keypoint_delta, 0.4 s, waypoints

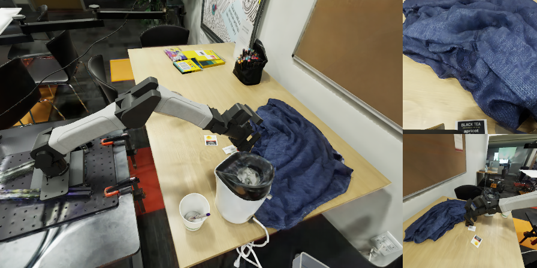R 223 611 547, 71 61 36, 45 0 -89, 73. Camera 662, 5 72 70, 100 -7 0

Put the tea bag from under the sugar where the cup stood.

R500534502494506501497507492
